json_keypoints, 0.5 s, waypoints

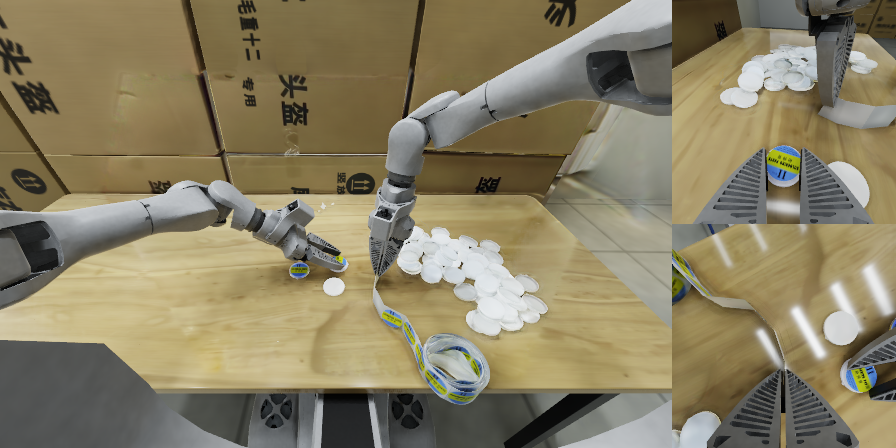R 236 -90 45, -13 9 -99, 45 89 2, 1. L 295 18 25, 13 -76 -64, -98 -18 1, 44. Base. Camera -235 23 564, 79 0 -62, 0 -100 1
{"right": {"points": [251.6, -101.0, 164.0, 231.4, -99.7, 45.2, 241.1, -80.6, 45.7]}, "left": {"points": [279.3, 109.0, 102.1, 263.9, 12.3, 25.8, 326.4, 23.6, 25.2]}, "base": [0.0, 0.0, 0.000]}

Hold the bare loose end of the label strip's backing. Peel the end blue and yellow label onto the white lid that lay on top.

{"right": {"points": [252.0, -101.4, 164.1, 231.7, -99.3, 45.4, 240.9, -81.5, 45.9]}, "left": {"points": [279.2, 108.7, 102.4, 257.8, 11.4, 25.5, 332.5, 24.6, 25.5]}, "base": [-0.7, 0.4, 0.000]}
